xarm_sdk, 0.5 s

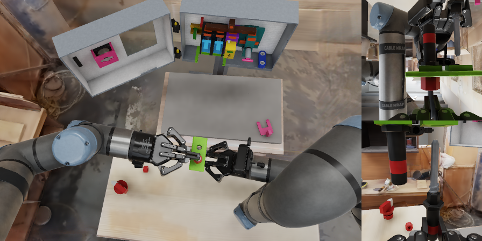R 428 57 944, 19 95 -24, 98 -19 1, 16. L 394 72 1106, -9 -98 -19, 100 -9 0, 7. Camera 247 80 1769, 35 5 -94, 5 -100 -3
right.set_servo_cartesian([428.2, 56.8, 943.8, 177.8, -76.1, 81.1])
right.set_gripper_position(156)
left.set_servo_cartesian([394.3, 71.6, 1106.4, 179.6, 79.0, 84.2])
left.set_gripper_position(70)

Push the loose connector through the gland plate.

right.set_servo_cartesian([428.9, 54.7, 945.2, 177.8, -76.1, 87.2])
right.set_gripper_position(0)
left.set_servo_cartesian([394.2, 73.7, 1106.1, 179.2, 79.3, 82.5])
left.set_gripper_position(0)
